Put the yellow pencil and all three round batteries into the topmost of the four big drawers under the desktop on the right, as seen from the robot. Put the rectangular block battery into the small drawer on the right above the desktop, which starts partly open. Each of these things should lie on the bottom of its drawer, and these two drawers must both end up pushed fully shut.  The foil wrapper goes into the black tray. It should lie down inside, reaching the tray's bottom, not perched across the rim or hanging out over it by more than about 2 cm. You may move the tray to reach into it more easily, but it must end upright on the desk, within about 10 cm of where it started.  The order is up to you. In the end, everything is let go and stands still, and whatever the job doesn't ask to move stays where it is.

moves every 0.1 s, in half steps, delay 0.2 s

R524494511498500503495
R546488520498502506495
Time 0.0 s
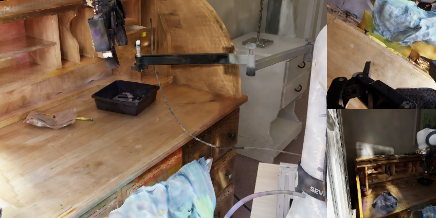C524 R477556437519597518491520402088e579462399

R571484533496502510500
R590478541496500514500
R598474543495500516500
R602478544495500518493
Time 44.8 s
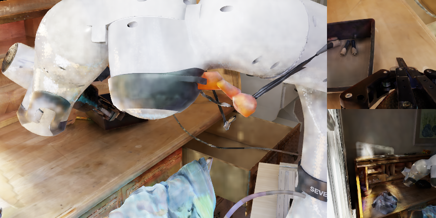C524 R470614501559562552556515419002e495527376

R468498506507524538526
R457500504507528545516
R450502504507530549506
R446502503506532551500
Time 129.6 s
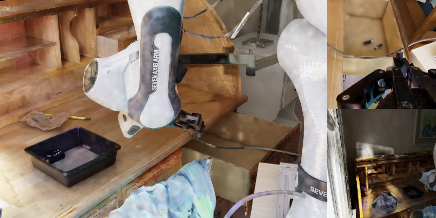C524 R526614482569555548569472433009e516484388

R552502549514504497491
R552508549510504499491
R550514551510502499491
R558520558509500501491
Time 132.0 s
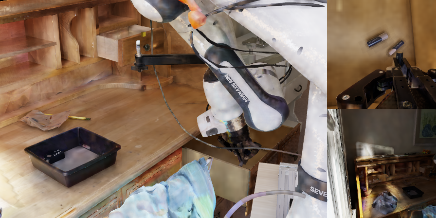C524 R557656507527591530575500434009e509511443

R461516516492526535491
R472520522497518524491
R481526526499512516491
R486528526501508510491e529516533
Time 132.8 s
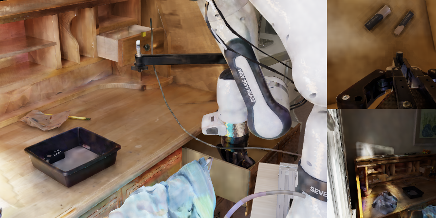C524 R551666506511598519562509422009e525510461

R503522533
R502522530
R502522530
R501518529
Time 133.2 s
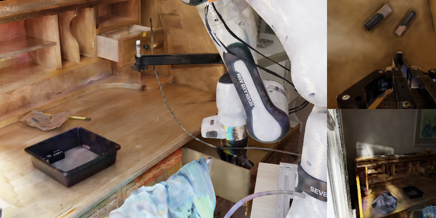C524 R552669507511597519562508422009e525512462

R501512529
R499506528e514504511
R499502528e515500510
R500500526
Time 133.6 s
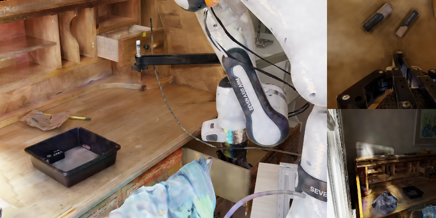C524 R552671507511597519562508422009e525515463

R502498523
R502496520
R500498514
R498498506
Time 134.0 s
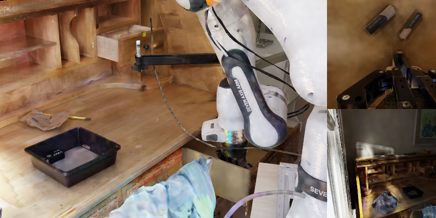C524 R552671509511597521562510422009e526515464

hold
hold
hold
hold
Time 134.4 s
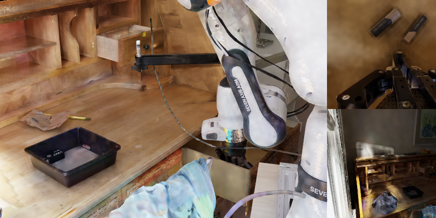C524 R552671510510597521562510422009e527515464

hold
hold
hold
hold
hold
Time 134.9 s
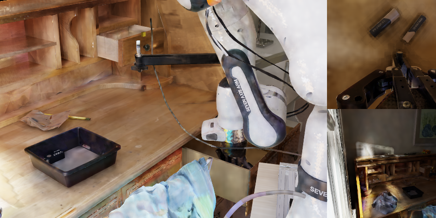C524 R552671510511597521562510422009e527515464

R500496500500500500514
R500496500500500500512
R500498500500500500512
hold
hold
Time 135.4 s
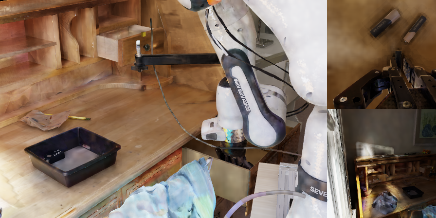C524 R552671510511597521562510422022e527515464

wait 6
R497474493
R493450488
R494432487501498498500
R494422487503496495500
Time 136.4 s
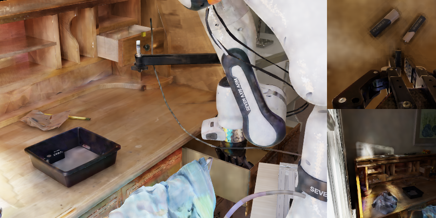C524 R552670510511597521561510422021e527512463

R497422493507490485500
R501428498511484479500
R501430506517478470500
R503432514521474466500
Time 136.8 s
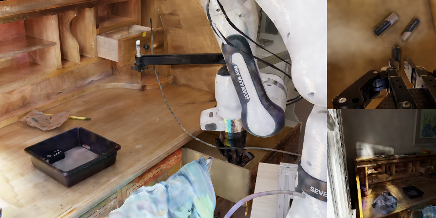C524 R551660510514596524565509424021e524505456

R505434522525470461500
R508438531529468459500
R514438537532468457500
R516434541535470456500
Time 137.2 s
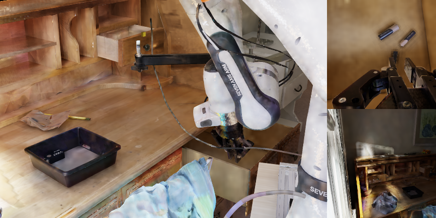C524 R551650510525590534575504434021e510506440

R513424535541476458500e397610323
R509412527546482458500
R505406508550496466500
R500400493554508475500
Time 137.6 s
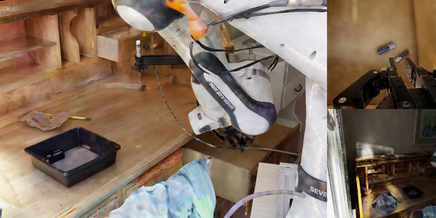C524 R555642510539578550581496442021e497514418

R491404480555520488500
R487410473554530497500
R468416468550536508500
R453422465546540517500
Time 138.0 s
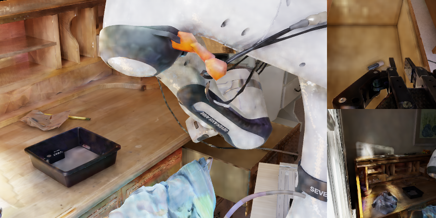C524 R558631504553559560576498435021e493520392

R428432464538542526500
R411442458531544534500
R418460469520532532500
R406468473515532536500e552400497
